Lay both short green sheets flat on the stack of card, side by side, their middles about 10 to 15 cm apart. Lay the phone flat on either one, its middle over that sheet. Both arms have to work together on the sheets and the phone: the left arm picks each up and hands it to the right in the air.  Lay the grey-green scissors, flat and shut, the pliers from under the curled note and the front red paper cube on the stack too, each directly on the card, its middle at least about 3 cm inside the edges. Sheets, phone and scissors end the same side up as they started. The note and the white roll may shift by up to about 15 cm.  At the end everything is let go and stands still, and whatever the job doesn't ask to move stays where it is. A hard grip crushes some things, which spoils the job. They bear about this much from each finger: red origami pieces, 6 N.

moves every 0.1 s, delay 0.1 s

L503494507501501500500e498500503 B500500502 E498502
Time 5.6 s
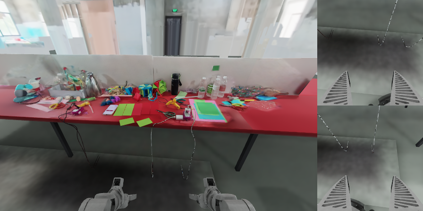C530 R562715352498586551600502501119e553610234 L449716354501586550600498500119e436610237 E500530

L511479528505505498500e491499513
L523455555509510497500e481498527
L534430577513515497500e472494541
L543411585515520497500e465488552
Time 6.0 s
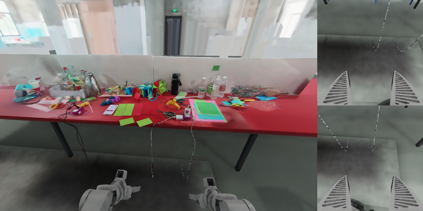C530 R562715352498586551600502501119e553610234 L459702370512581557599495487119e430608246 E500530

L549397580516525498500e459479559
L551392565515528500500e455469562
L549394545513529503500e453457563
L538404524509529506500e453446560
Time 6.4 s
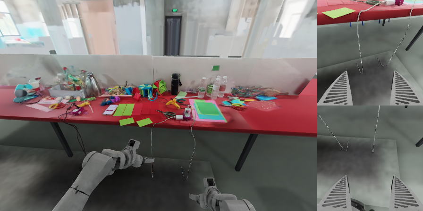C530 R562715352498586551600502501119e553610234 L486659394541569559583498445119e413594270 E500530

L523419503505528509500e454436553
L504435487501525511500e456429542
L485450474498521513500e460425530
L469462467495517514500e464425518
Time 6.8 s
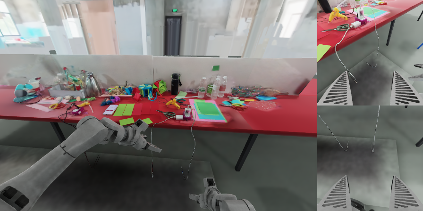C530 R562715352498586551600502501119e553610234 L491640386549575543561505421119e399573284 E500530

L457470463493512514500e470428507
L451475463492507512500e475436497
L452478464492504510500e480445491
L459482468492502508500e485456489
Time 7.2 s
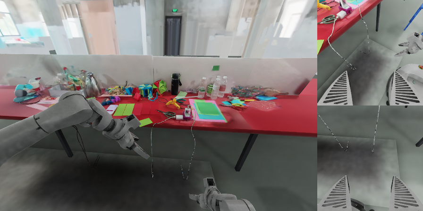C530 R562715352498586551600502501119e553610234 L475632368541587526549503413119e388549286 E500530

L469486476494501505500e490468489
L481489487497500503500e494480492
L492494495e497491496
L499497498
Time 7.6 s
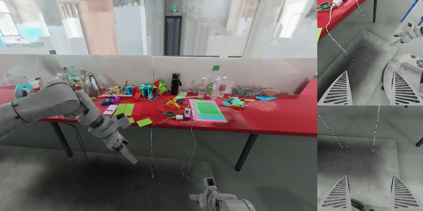C530 R562715352498586551600502501119e553610234 L466629362537591521549500413119e385539283 E500530

L501499498
L501499498
L501499498
L501499498
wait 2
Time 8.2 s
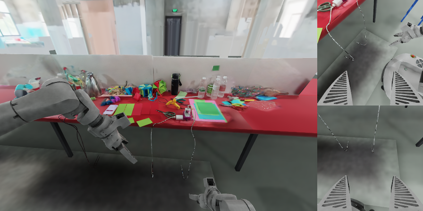C530 R562715352498586551600502501119e554610234 L466629361537591520549500413119e385539283 E500530

hold
R504497503501500500500e503500499
R516491510504499501500e513502499
R531479522508497502500e526502498
R548463533513496502500e540502497
R557445540517493501500e551499496
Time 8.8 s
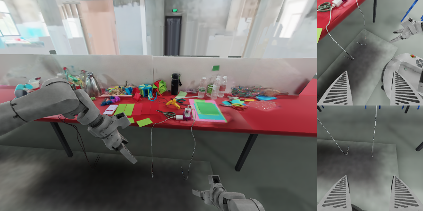C530 R572707360493580559600506504119e563610233 L466629361537591520549500413119e385539283 E500530

R560424545520488500500e560495496
R554402547522483499500e567489499
R541381544523479497500e571481502
R522364536524474494500e572473504
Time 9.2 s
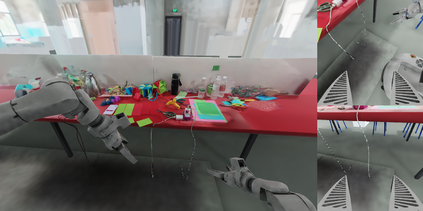C530 R592669379477559577596502527119e587606233 L466629361537591520549500413119e385539283 E500530

R500356523524469492500e570465506
R476358505522465490500e565458510
R458368487519463487500e558454512
R445385471517462485500e550451514
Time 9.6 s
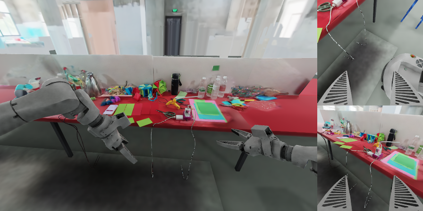C530 R586612383446539575573478564119e612591237 L466629361537591520549500413119e385539283 E500530

R440407460514463485500e541452515
R442430454510467486500e532456515
R452449456508473487500e523462513
R464467463506479490500e516471510
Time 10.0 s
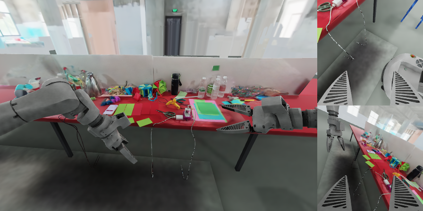C530 R564580367424541551532455584119e625576242 L466629361537591520549500413119e385539283 E500530

R478484475503487493500e509482506
R490495489501494497500e504492503
R496499496
R498500498
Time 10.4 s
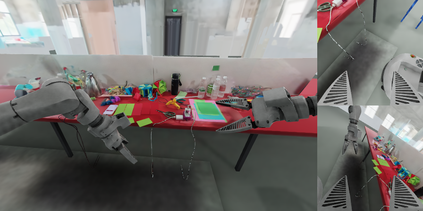C530 R559576362422544544520451585119e629570245 L466629361537591520549500413119e385539284 E500530

R498501498
R498501498
R498501498
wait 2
B505500500
B510500500
B515500500
B519499500
B521499501
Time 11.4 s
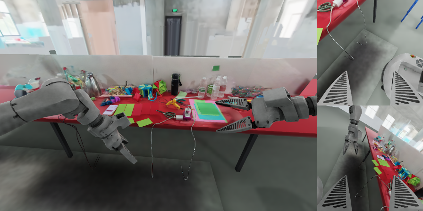C530 R559576362421544543520452585119e629570246 L466629362537591520549500413119e385539285 E500530

B521499500
B521499500
B521499500
B521499500
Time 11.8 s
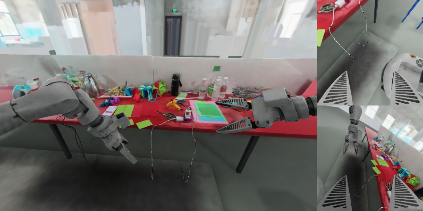C529 R558575359421544543520452585119e628568242 L465627359537591520549500413119e384537281 E500530

B522498500
B522498500
B522498500
B522498500
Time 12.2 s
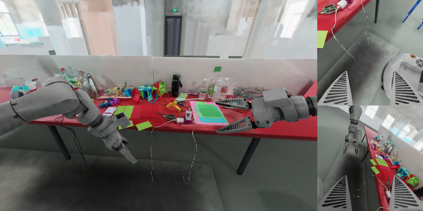C530 R559575359421544543520452585119e628569241 L466628359537591520548500412119e385538281 E500530

B522498500
B522498501
B522498500
B521497500
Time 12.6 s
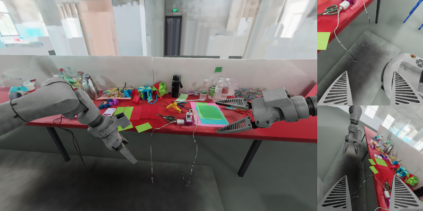C530 R559578359421544543519452585119e629571243 L466630359537591520549500413119e385540281 E500530

B521497500
B521497500
B521497500
B522497500
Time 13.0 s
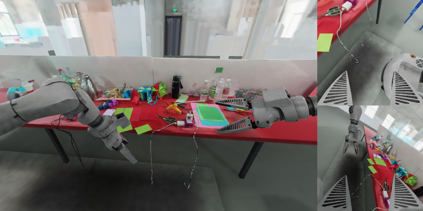C530 R559573361421544543520452585119e629567244 L466626361537591520549500413119e385536283 E500530

B522497500
B522497500
B522497501
B522497500
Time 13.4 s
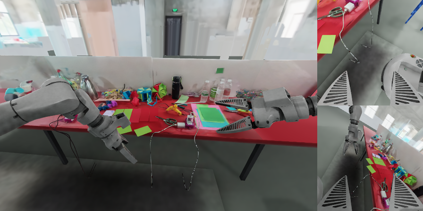C530 R558577357421544543520452585119e628571240 L465630357537591520549500413119e384540279 E500530

B522497500
B522497500
B522497500
B521497500
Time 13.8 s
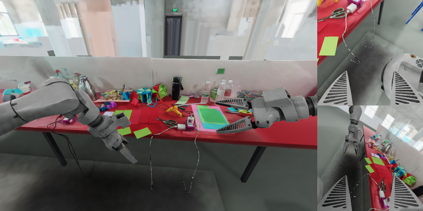C530 R558576357421544543519452585119e628570240 L465629356537591520549500413119e385539278 E500530

B521497500
B521497500
B521497500
B522497501
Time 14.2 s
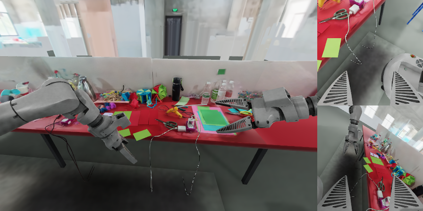C529 R559576359421544543519452585119e630569242 L467628359537591520549500413119e386538280 E500530

B522497501
B522497500
B522497500
B522498500
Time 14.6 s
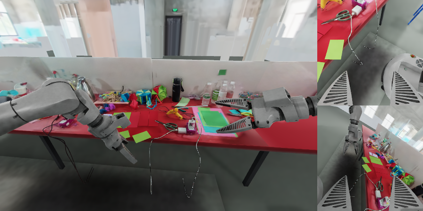C529 R553575363421544542519452585119e624568246 L460627362537591521550500413119e380537283 E500530

B522498500
B522498500
B522497500
B521497500
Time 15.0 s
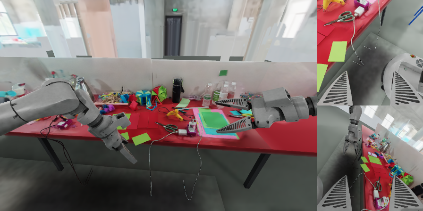C530 R555577356422544544521452585119e623571239 L463630358537591520547500412119e380540281 E500530

B521497500
B521497500
B521497500
B522497500
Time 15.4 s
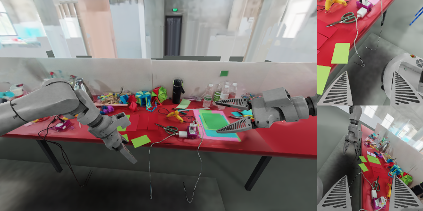C530 R559575354421544543520452585119e629569237 L466628354537591520549500413119e385538276 E500530

B522497500
B522497500
B522497500
B522497500
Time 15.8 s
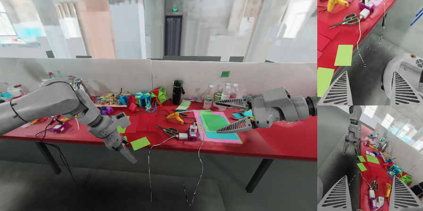C529 R563572359421544542518452586119e634565243 L470624358537591521550500413119e390534279 E500530

B522497500
B522497500
B521497500
B521497501
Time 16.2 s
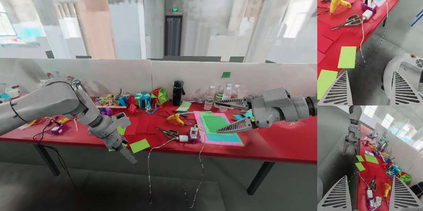C530 R559577361421544543519452585119e629570244 L466629360537591521549500413119e386539282 E500530

B521497500
B521497500
B522497500
B522497500
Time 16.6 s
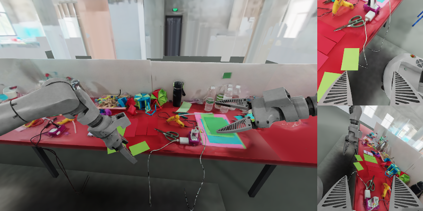C530 R558580362421544542519452585119e629574246 L465633361537591521550500413119e385543283 E500530

B522497500
B522497500
B522497501
B522497501
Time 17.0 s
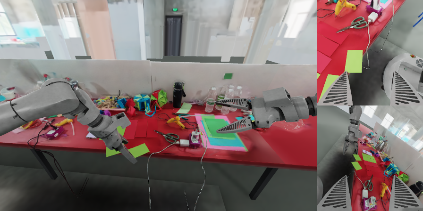C530 R560574363421544542518452586119e632568247 L468627361537591521550500413119e388537282 E500530

B522497500
B522498500
B521498500
B521497501
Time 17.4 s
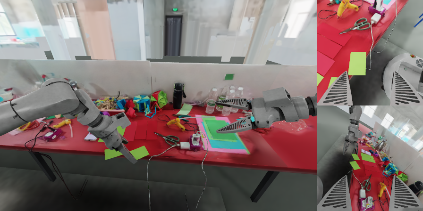C530 R560574359421544543519452585119e631568242 L468627359537591520549500413119e387537280 E500530

B521497501
B521497500
B522497500
B522497501
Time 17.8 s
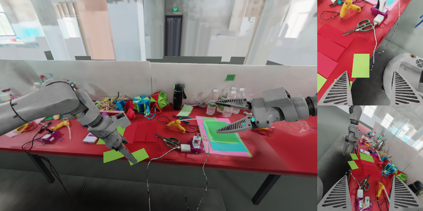C529 R559572360421544543519452585119e629566243 L466625360537591521549500413119e386535282 E500530

B517498501
B512498501
B507498500
hold
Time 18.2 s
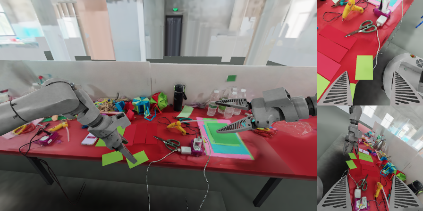C530 R558577364421544543520452585119e628571247 L465630364537591520549500413119e384540286 E500530

hold
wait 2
L505505501501500499500e501502501
L517518505502501498500e504506507
L531533507502502496500e508510513
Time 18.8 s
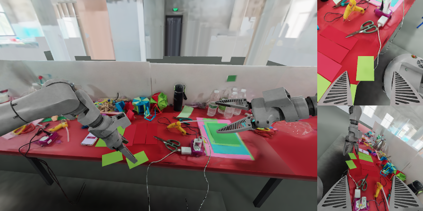C530 R558576358421544543519452585119e628569241 L467632358537590521548501412119e385539281 E500530

L538537512503500494500e510512517
L533532515503498494500e510511515
L522520512502498496500e507508510
L509506508501499498500e503503504
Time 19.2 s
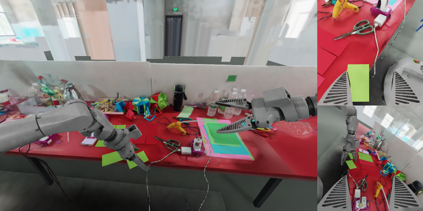C530 R558576358421544543519452585119e628569241 L480645361543587524549500413119e388543285 E500530

L503500504
L500500503
L499500503
L499500503
L499500502
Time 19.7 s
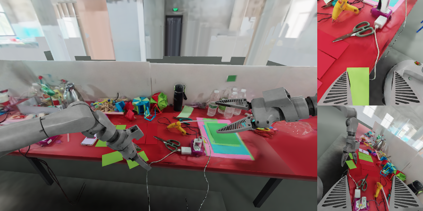C530 R558576358421544543519452585119e628569241 L480645361543587524549500413119e388544286 E500530

hold
hold
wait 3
L500503501500500500460
L500506502500500500460
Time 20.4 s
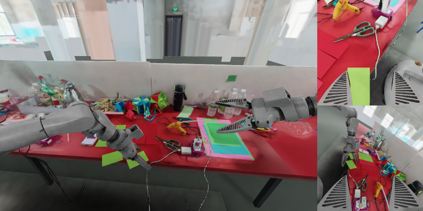C530 R558576358421544543519452585119e628569241 L480646362543587524549500413099e389544286 E500530

L501508502500500500460
L500509502501500500460
L500509501501501500467
L499509502500501500491
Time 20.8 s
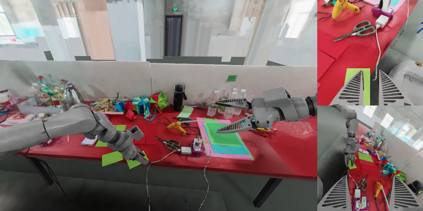C530 R558576358421544543519452585119e628569241 L481648362544586524549500413030e389545287 E500530

L499507501
L500505501
L500505500
L499506500
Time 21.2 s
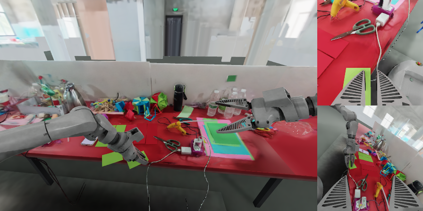C530 R558576358421544543519452585119e628569241 L481650363544586524548499412031e389546287 E500530

L499504500500500501469
L499502500500500501469
L498502500500500501488
L498502501501500501493
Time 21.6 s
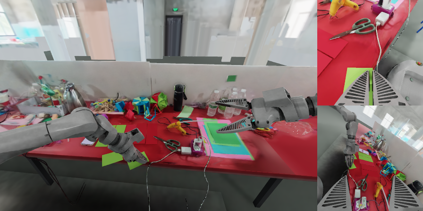C530 R558576358421544543519452585119e628569241 L481651362544586524548499412008e390546287 E500530

L498501501501500501493
L499501500500500500493
L500495499
L500489499
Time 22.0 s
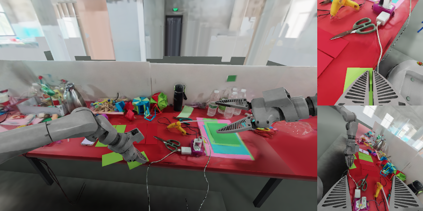C530 R558576358421544543519452585119e628569241 L481651363544587524549500413008e389546287 E500530

L500484499
L503481499
L503481499
L504481498
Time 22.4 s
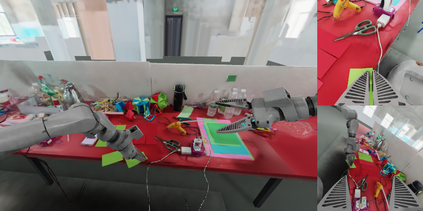C530 R558576358421544543519452585119e628569241 L480646363543587524549500413008e389544287 E500530

L504481498
L503482499
L503481499
L503481498
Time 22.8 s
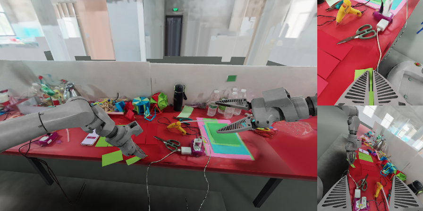C530 R558576358421544543519452585119e628569241 L480639363543587524549500413008e388541287 E500530

L503481498
L503482498
L504481498
L503481498e499485501
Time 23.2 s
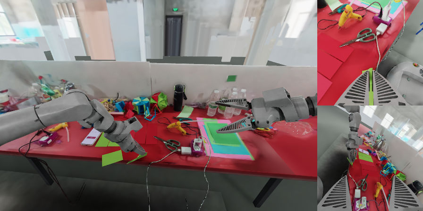C530 R558576358421544543519452585119e628569241 L480634363543587524549499413008e388538287 E500530

L503481499e499484501
L503478504
L503486501
L503493498
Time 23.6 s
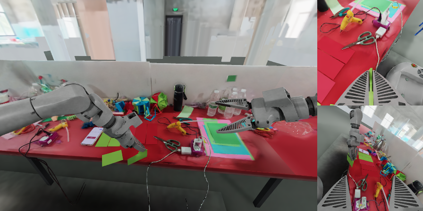C530 R558576358421544543519452585119e628569241 L480629363544587524549500413008e388535287 E500530

L503496498
L503496498
L503497498
L503497498
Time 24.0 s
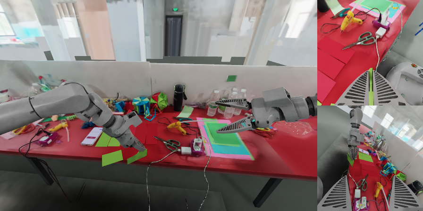C530 R558576358421544543519452585119e628569241 L480629363544587524549500413008e388535287 E500530

L502497499
L502498500
hold
hold
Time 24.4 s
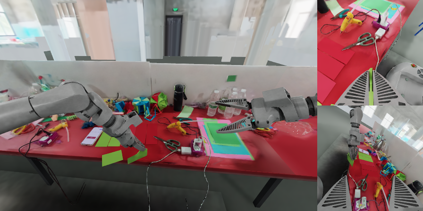C530 R558576358421544543519452585119e628569241 L481628363544586524549500413008e388535287 E500530

hold
L504497502501501499493e500500501
L515490510503502496493e502501502
L530478521506505492493e503503505
L541467530510507488493e505504507
L548457534512509485493e506506508
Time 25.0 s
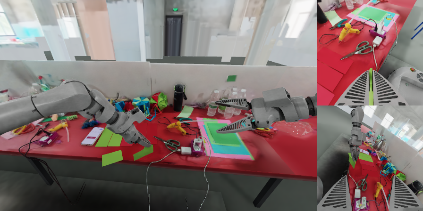C530 R558576358421544543519452585119e628569241 L492620368554579527542502409008e389535289 E500530

L553449531514513484493e507507510
L554446524515516485493e509508512
L551445515516518486493e510508512
L545447506517520488493e510508512
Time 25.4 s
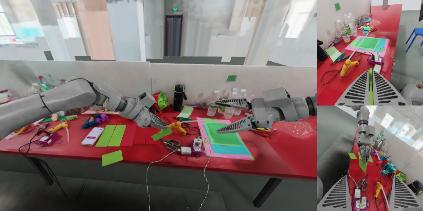C530 R558576358421544543519452585119e628569241 L514597377576560526522514404008e392538292 E500530

L538452498517521491493e510508511
L531461491517521493493e510508511
L524472486516520495493e510508510
L516482484514517498493e509507508
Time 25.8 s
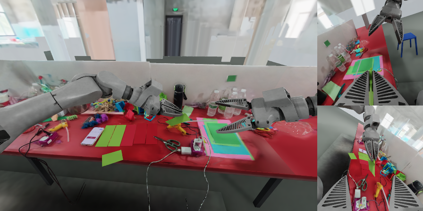C530 R558576358421544543519452585119e628569241 L529579371588546512492539408008e396541297 E500530

L510490486511514500493e507506507
L505496489508511500493e506505506
L502500496505506500493e504503503
L499503501502502501493e502502501
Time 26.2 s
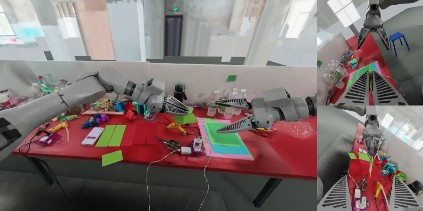C530 R558576358421544543519452585119e628569241 L531576367590544504481548414008e397542298 E500530

L498504503
L497503505
L497504505
L497504505
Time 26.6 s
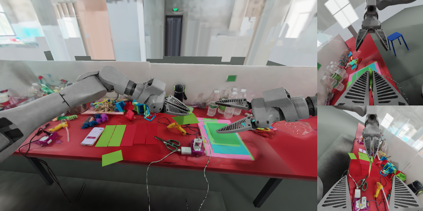C530 R558576358421544543519452585119e628569241 L531576366589545504479548415008e398542299 E500530

L497504505
L498503504
L499502502
hold
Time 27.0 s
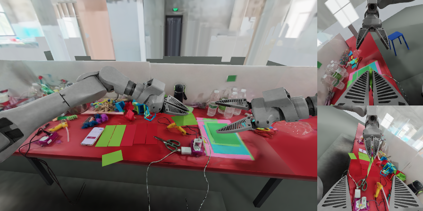C530 R558576358421544543519452585119e628569241 L531576367589545504480548415008e398542299 E500530

hold
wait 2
R497502503e499502502
R487509509e497507508
R475515518500501500500e493512515
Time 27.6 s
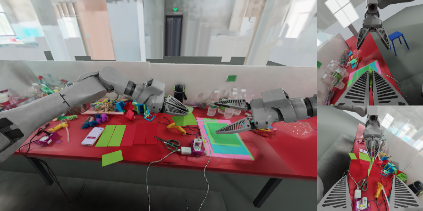C530 R555578358421544542519453586119e627571243 L531577367589545504480548414008e398542299 E500530

R467515523e491515520
R464511524e490514523
R467505521e491511522
R478500515e494506515
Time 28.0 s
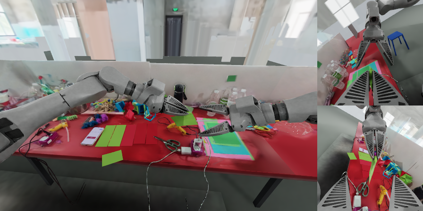C530 R541587366421545542519453586119e624575249 L531577367589545504480548414008e398542299 E500530

R491496508e498502508
R499497504
R501499502
R502500502
